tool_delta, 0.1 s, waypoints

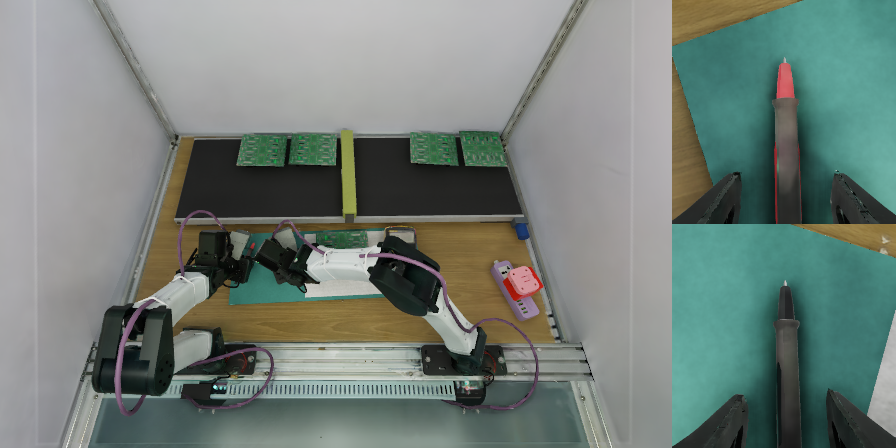R -130 927 424, -20 82 53, 92 -2 38, 38. L -260 927 424, 17 82 55, 96 0 -29, 42. Camera 950, 0 86 51, 100 0 0

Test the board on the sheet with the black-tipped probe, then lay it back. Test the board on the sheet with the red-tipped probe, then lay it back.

R496499504502499499499 L496499503501498500499
